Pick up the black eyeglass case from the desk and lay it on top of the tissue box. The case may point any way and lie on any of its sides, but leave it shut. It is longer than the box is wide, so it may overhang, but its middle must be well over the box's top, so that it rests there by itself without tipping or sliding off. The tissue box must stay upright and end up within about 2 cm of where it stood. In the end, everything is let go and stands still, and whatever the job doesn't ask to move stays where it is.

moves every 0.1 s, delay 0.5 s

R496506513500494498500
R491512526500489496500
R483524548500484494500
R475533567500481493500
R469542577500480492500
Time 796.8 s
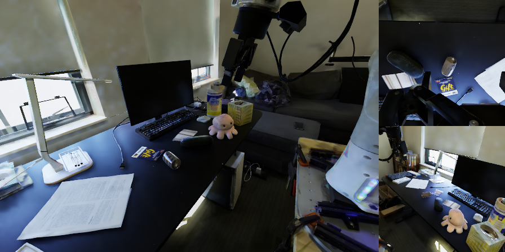C525 R527524360476597510444495417088e652440310

R466548582499480491500
R465554581500480491500
R465557579500480491500
R467562575501479491500
R468566572501479491500
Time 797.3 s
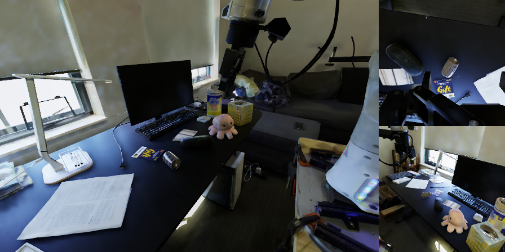C525 R524530371478597507457497410088e642435317

R470571567501479492500
R471574563500479492500
R473579555500480493500
R474583550499480494500
R477577540499482495500
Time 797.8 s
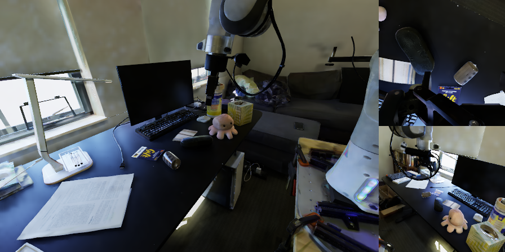C525 R516549397487599502480499402088e611429337

R480570532499484496500
R482553522499490498500
R484538515500494500500
R487520510500497501500
R489508507
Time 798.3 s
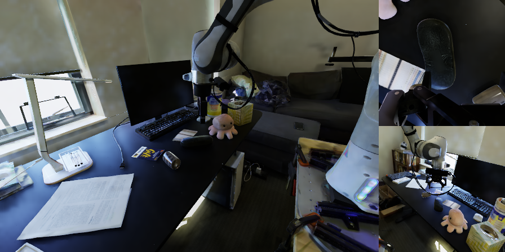C525 R509580417498600500508501400088e582440356

R491500506
R493497505
R494498504
R496499503
R496499502
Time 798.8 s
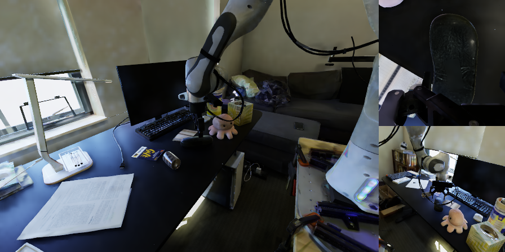C525 R507595422502600500516500401088e570450364

R497500501
R498501500
hold
hold
hold
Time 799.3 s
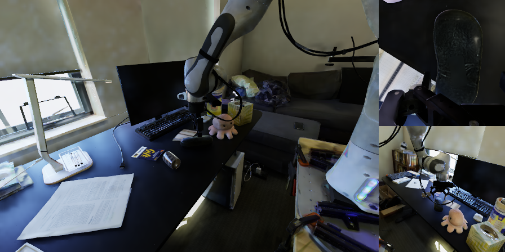C525 R505595423501600500516500401088e569451365

hold
hold
hold
R500512500500499500500
R500523500
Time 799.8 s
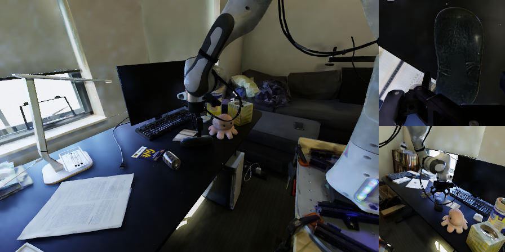C525 R505595423500600500517500401088e569451365

R500530500500498500500
R499525501
R499522501
R498518502
R498515501
R498514501
R499512501
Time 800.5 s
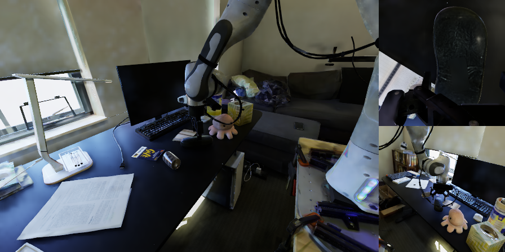C525 R505600423500600500518500402088e567454367

R499511501
R499510501
R499510500
R499508500
R499505500
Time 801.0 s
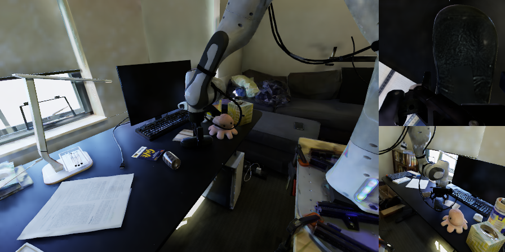C525 R505607423500600500518500402088e565458369

R499503500
hold
hold
hold
hold
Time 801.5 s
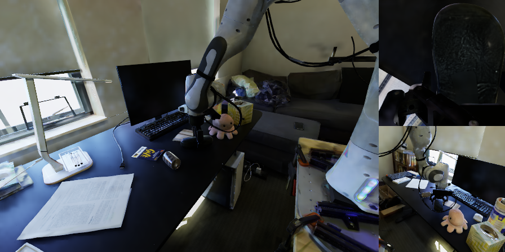C525 R505611423500600500518500402088e563460370

hold
R500500500500500500460
R500499500500500500460
R500499500500500500460
R500499500500500500460
R500499500500500500460
R500499500500500500460
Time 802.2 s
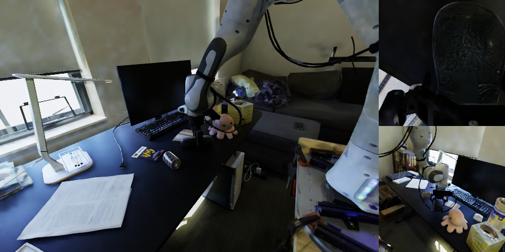C525 R505611423500600500518500402087e563461370

R502485501500500500460
R503470502
R506445505
R511423505
R521409508
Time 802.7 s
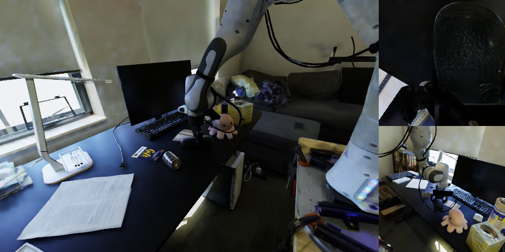C525 R505611423500600500518500402070e563460370

R531404510
R546411516
R556420522500499497490
R568437529500499497490
R574450534500499497490
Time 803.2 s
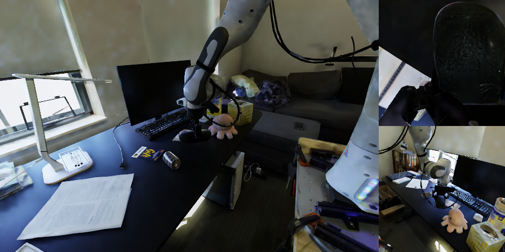C525 R503600426498600500518501402070e567455368

R578467538500499496490
R579479540500499496490
R578488541500499496490
R577493541500499497490
R575495542499499497490
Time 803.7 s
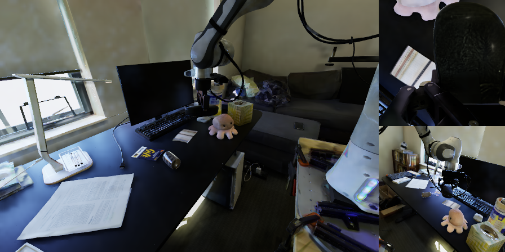C525 R515571437497600500518500402070e583442363

R573495542
R570496544
R568497547
R559498544
R552499540
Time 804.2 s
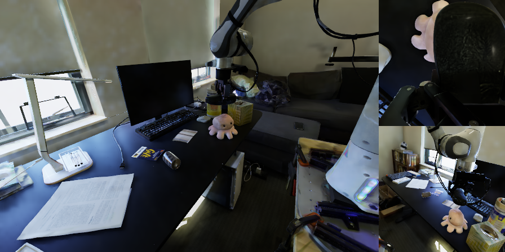C525 R542565456498600501518501402070e592439365

R537500530
R526499523
R513499513
R506498506
R502497501
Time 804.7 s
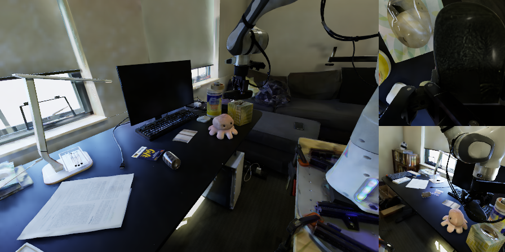C525 R569564473499600501519501402070e597440371

R501497499
R501496499
R501496498
R502497499
R502498500
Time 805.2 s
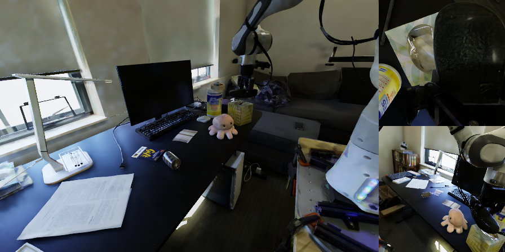C525 R578565480499600501519501402070e598443376

hold
hold
hold
hold
hold
